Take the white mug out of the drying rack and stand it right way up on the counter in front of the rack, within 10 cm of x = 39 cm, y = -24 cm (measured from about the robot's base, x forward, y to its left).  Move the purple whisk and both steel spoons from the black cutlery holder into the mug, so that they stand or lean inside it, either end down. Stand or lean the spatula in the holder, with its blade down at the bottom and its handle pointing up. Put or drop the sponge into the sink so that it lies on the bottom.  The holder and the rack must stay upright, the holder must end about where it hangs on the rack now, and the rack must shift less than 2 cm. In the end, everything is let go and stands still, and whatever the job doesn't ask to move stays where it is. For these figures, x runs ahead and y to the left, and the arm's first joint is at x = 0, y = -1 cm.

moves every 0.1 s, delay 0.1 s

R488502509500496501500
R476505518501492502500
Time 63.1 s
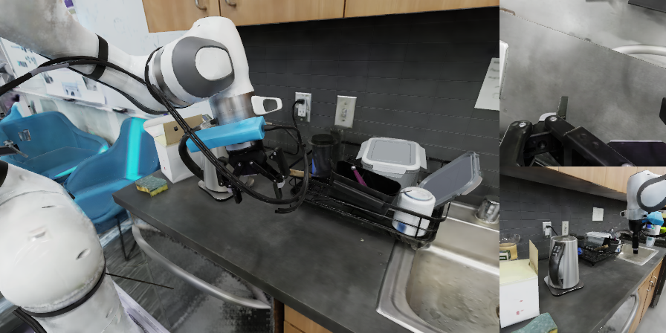C528 R500585361519596478408525530089e406483297

R472506521501490503500
R465506525502488503500
R462505526502487504500
R459505528503486504500
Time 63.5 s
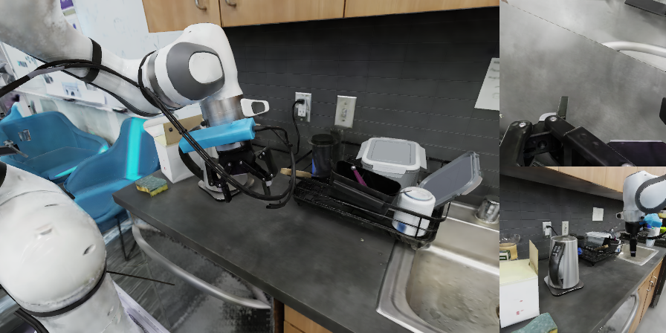C528 R494587367519596479405523522089e407483296

R467503521503488503500
R467503521503488503500
R465504523503487504500
R460505527503486504500
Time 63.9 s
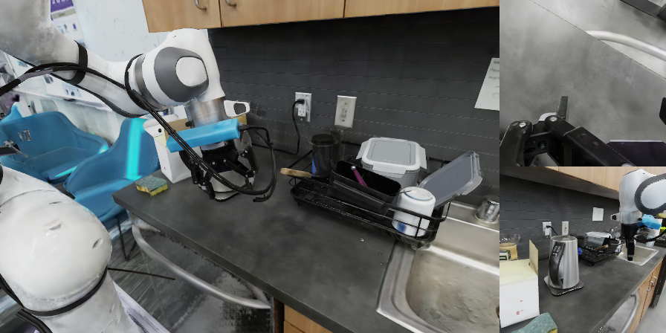C528 R484589373518597481403520511089e407483293

R468503523503489503500
R467504524503488503500
R466505525504487504500
R462506528504486505500
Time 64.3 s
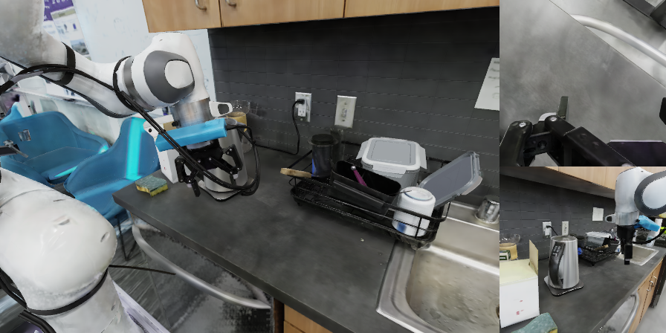C528 R474590380517597484402517500089e409483292

R469505523503489504500
R468506524503488504500
R467507526503487504500
R462509530502486505500
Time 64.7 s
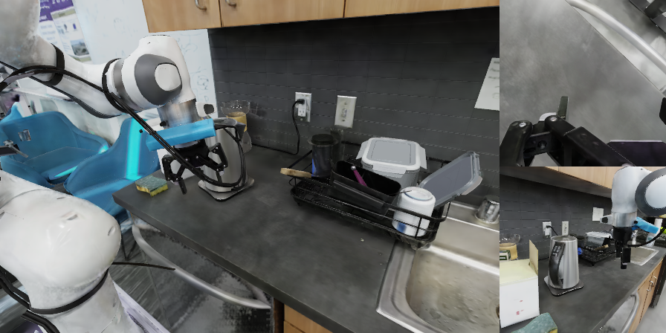C528 R465592387516598488402514490089e411483292

R469507524502489504500
R468508526502488504500
R467507528502487504500
R463507532502486505500
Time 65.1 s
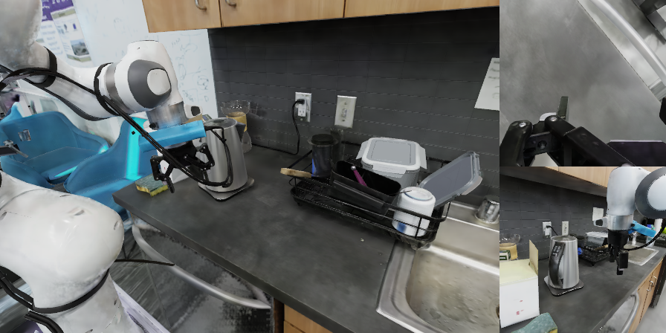C528 R456594393514599491403512478089e414482294

R470505527501489504500
R469505528501489504500
R468505531501488505500
R462506534502486506500
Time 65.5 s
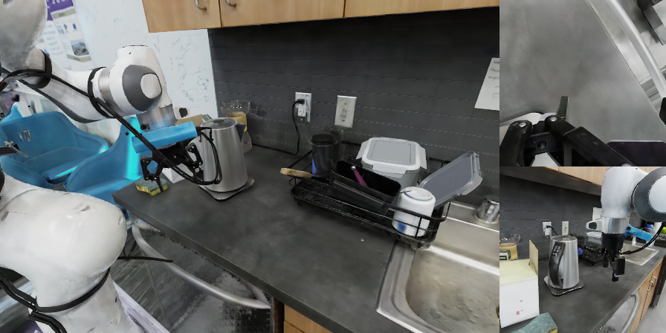C528 R446596400512599493406509468089e417481297

R470505529501489505500
R468505530501488504500
R467506531501487504500
R462506535501486504500
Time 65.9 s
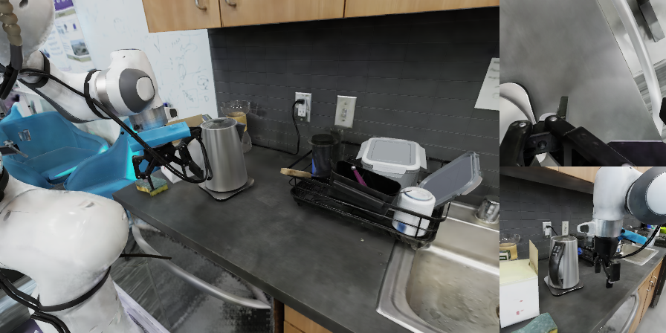C528 R437598407510599496410507457089e419479303

R469505529500489504500
R468506530500489503500
R467506533499488502500
R462507537499486502500
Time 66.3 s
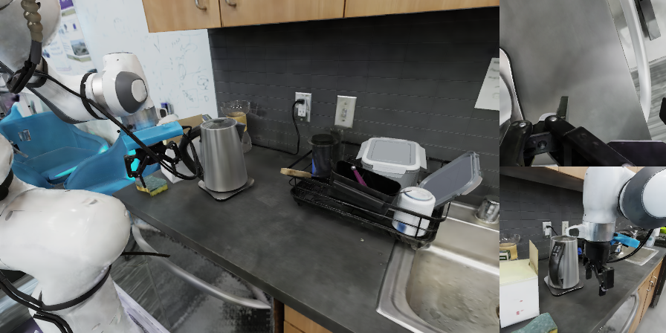C528 R428600414509600497415505447089e420478310

R469506531499489502500
R468507533499488500500
R469507535498487498500
R465507539498486497500
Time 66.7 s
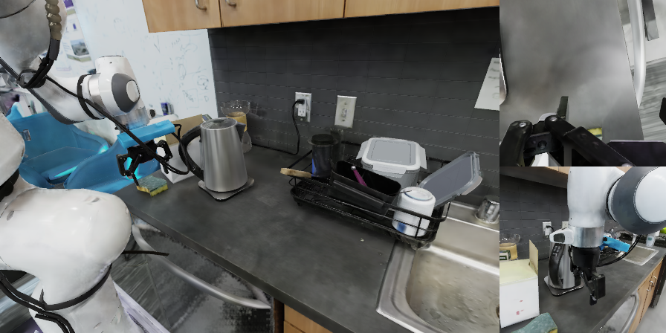C528 R419602421509600496422505438089e420478320

R473506533498488497500
R473507534497488494500
R474507536496488491500
R473506537495488490500
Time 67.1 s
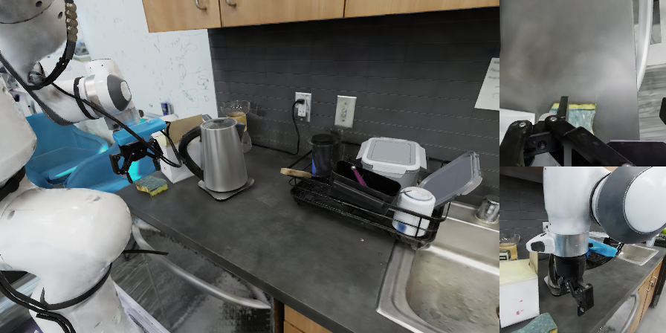C528 R411604429513599497431507428089e420478330

R469506541494488487500
R470507543493488484500
R477506537495491486500
R477507539494491484500
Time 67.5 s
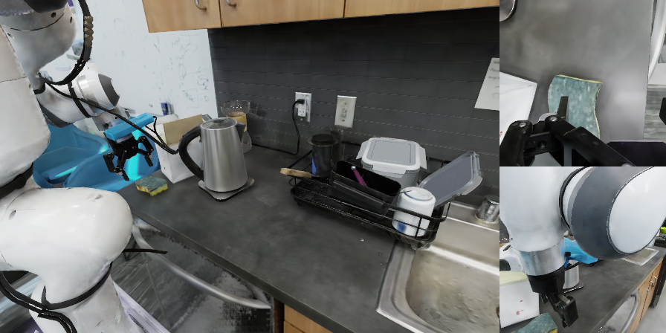C528 R403605438526596495442511419089e418481343

R479507538494491483500
R483504533495493485500
R482504532496493487500
R485503530496494488500
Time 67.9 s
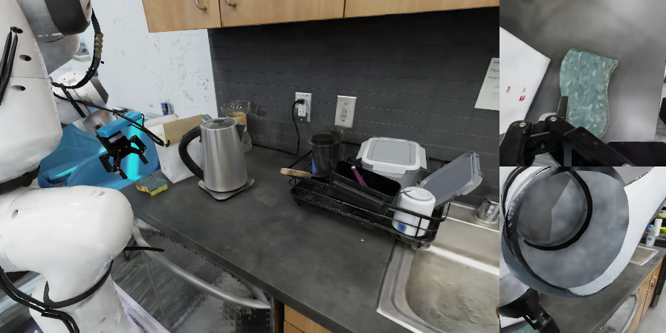C528 R397607447541591493453515413089e415487357

R487502528497494488500
R488501525497495489500
R490501520498497491500
R491500517498498492500
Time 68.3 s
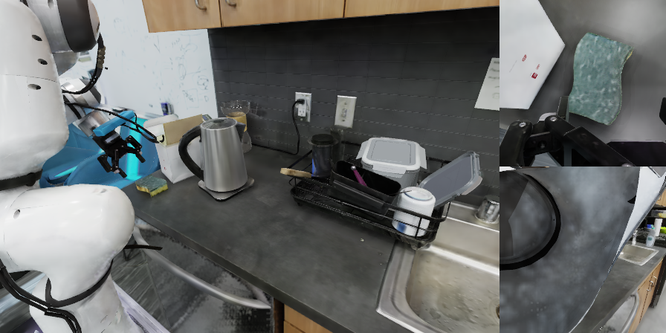C528 R393609453550586493461516409089e411492365

R493499516499498493500
R494498515499498493500
R494498515499498494500
R494498514499498494500
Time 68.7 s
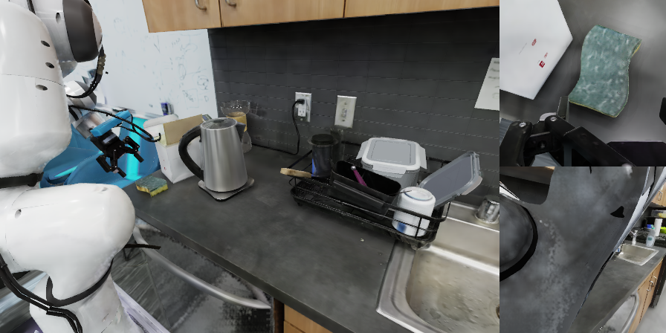C528 R391610456555583493464516408089e409496370

R495498513499498494500
R497498510500499495500
R499497508500499497500
R501497506
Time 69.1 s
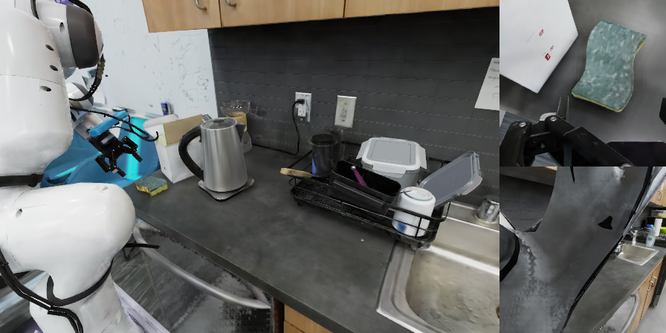C528 R389610458558581493466516407089e407499372

R502495506
R502495505
R501496504
R500498503
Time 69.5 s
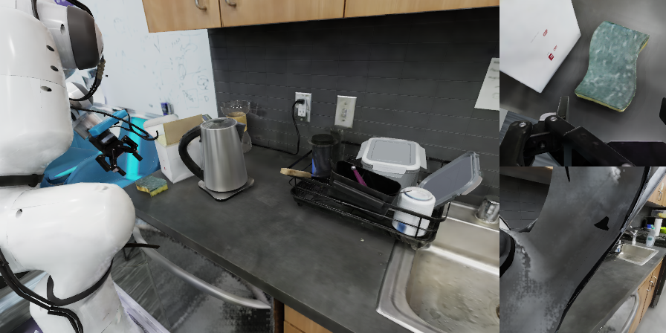C528 R389609458559581494467517407089e407499373

hold
hold
hold
hold
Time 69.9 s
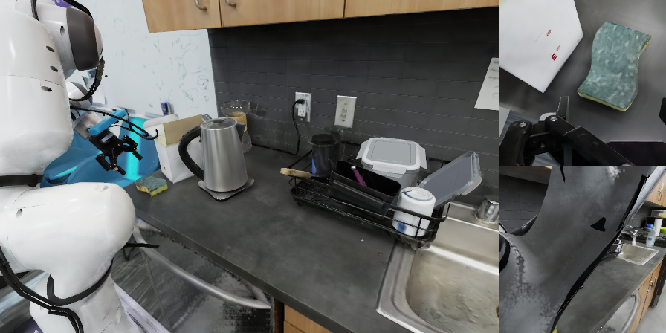C528 R389609459559580494467517407089e406500373

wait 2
R510510494500503500500
R517518490500506500500
R519521488500507500500
R518525488500506501500
R515524489501505502500
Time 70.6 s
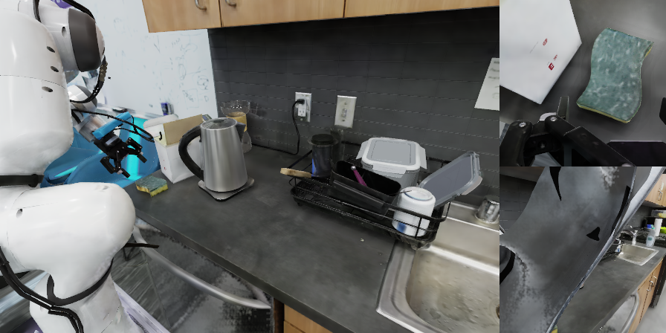C528 R394612458561579491464517408089e407500374

R512523491502504502500
R509518492502503502500
R507516494503502502500
R506514495503501502500
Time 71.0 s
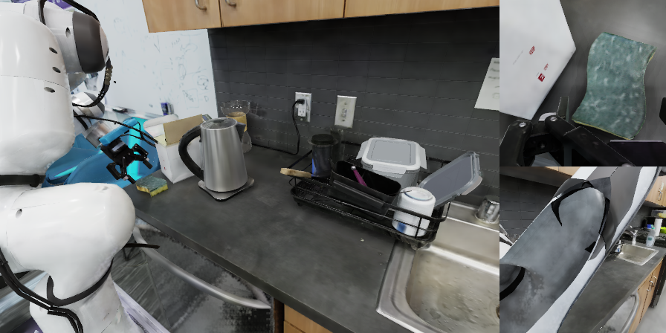C528 R397617456561578488462516409089e407501375

R506513496503501502500
R506513496503501502500
R506513496503501502500
R506513496503501502500
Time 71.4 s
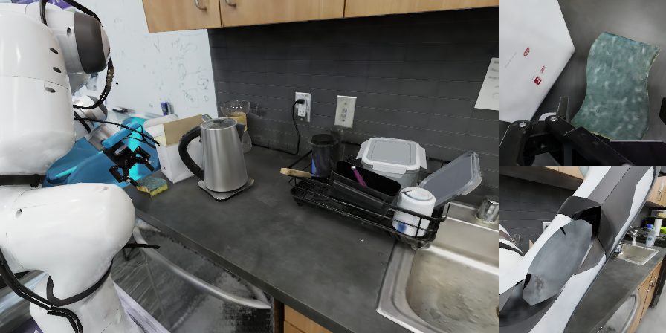C528 R399620456561579488462516409089e408502375

R505511496502501502500
R503509496502501502500
R501507497503501503500
R500506497503501503460
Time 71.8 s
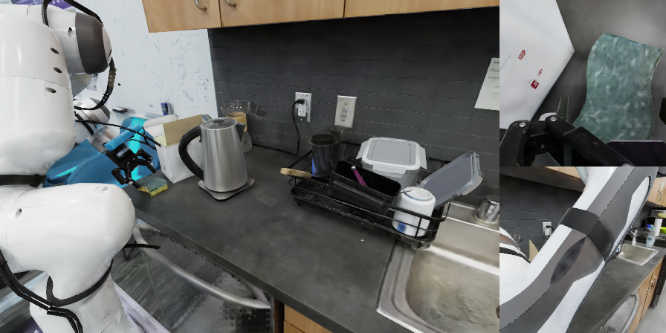C528 R400622455561578488462516409089e408502376

R500505497503501502460
R501504497503501502460
R501503496502501502460
R501500497501501501460
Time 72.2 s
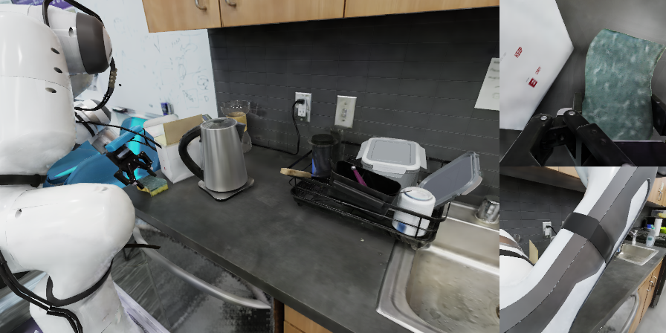C528 R400623455560579489461517409063e409502376

R501499497501501501460
R500499497500500500460
R500499497500500500460
R499499498
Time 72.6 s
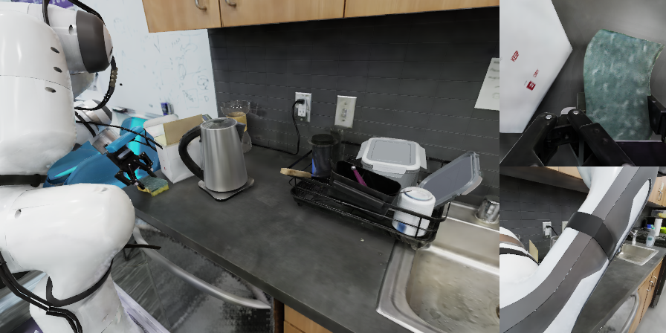C528 R401623455559580489460517410060e409501375

hold
R499499500500500500460
R499499501500500500460
R499499501500500500460
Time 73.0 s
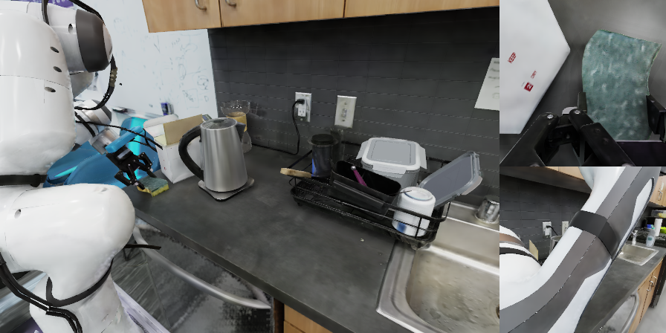C528 R401623454559580489461517410058e409501375

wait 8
R496488501
R492476502
R482459503
R474445503
R479446494500502506490
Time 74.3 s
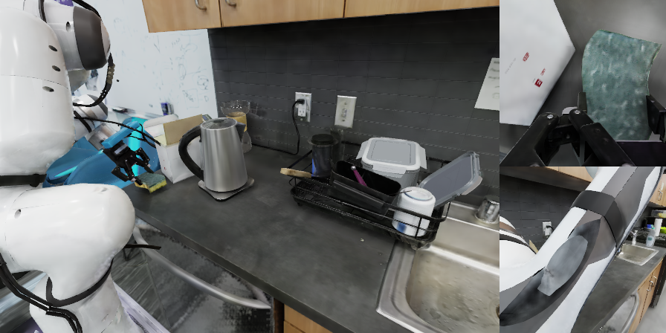C528 R398617456559580491461519410058e409499373

R486452484500503513490
R506469472501504519490
R523484463502504523490
R525495467502503518490
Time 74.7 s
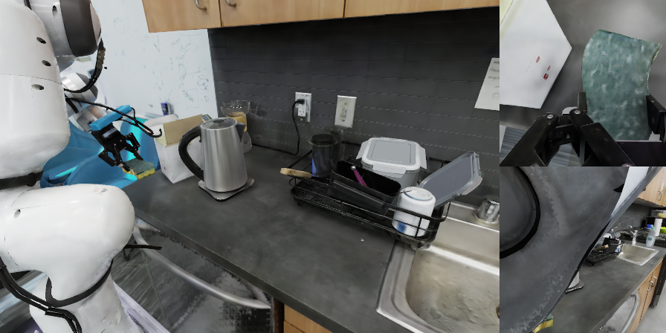C528 R393604454549587491455517412058e411493365

R529500462503503519490
R527502459504503521490
R518502465504502517490
R525499465504502516490
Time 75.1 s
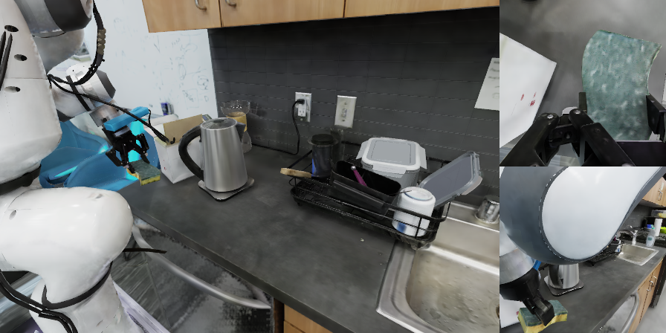C528 R401604446532595492449510415058e417485352

R528498464505503516490
R530498463505503517490
R536498463505504515490
R538497463505504513490
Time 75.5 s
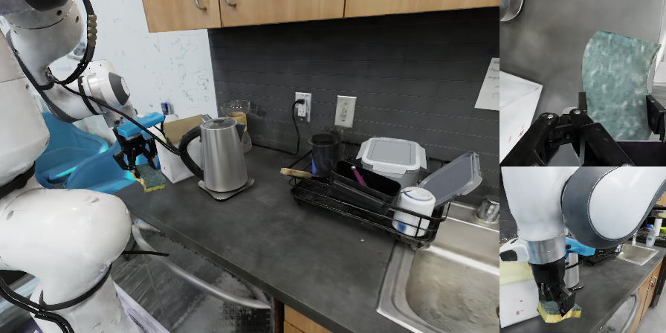C528 R409605437517598495444505418058e420480339

R538497464505505512490
R527497472505503510490
R528497474504503508490
R529497475504503506490
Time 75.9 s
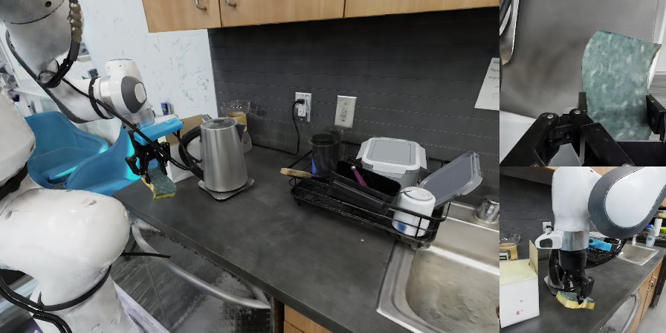C528 R421605428507600497439502421058e421478328

R534498474504504506490
R527498479503503505490
R529497479503503504490
R530497479503503504490
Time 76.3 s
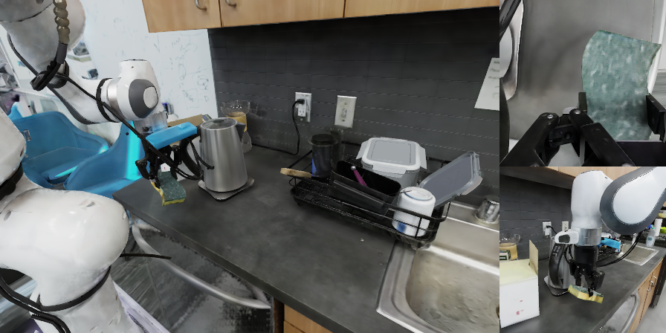C528 R431605421504600498435501424058e421477320

R535497477503504503490
R528498481503503503490
R530498481503503502490
R532498480503503502490
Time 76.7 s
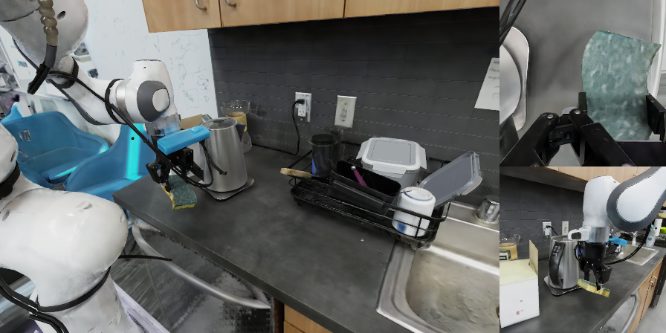C528 R440605414502600498431500427058e421478315

R537498478502503502490
R531498482502502501490
R534497481502502500490
R535498480502503500490
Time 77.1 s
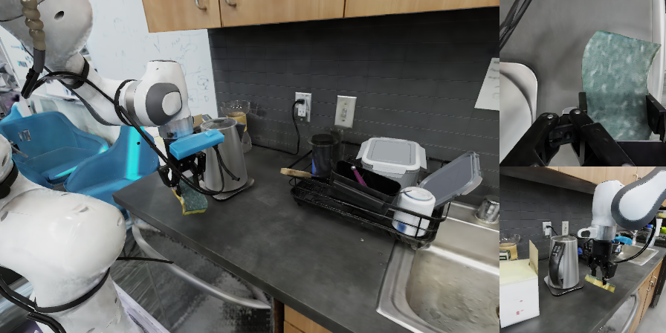C528 R450605409501600499428500431058e421478311

R540498477502503500490
R533498481
R534498480502502500490
R535498480502502500490
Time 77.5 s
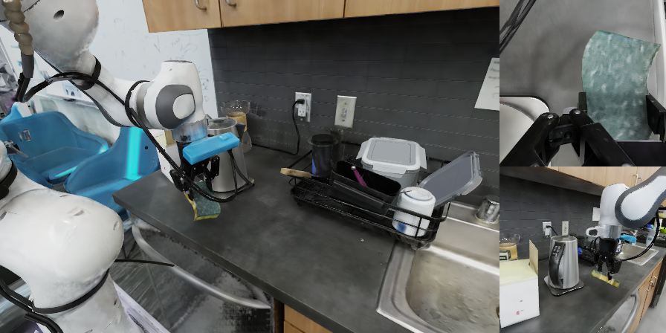C528 R460605402501600499424500435058e421478308

R540498477502503500490
R533498482
R535498481502502500490
R536498480502502499490
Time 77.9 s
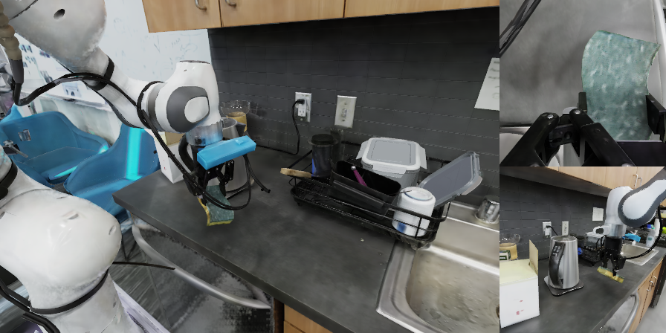C528 R470605396501600500421500438058e421478307

R541499478501503499490
R534499482
R535499482502502500490
R538498482502503500490
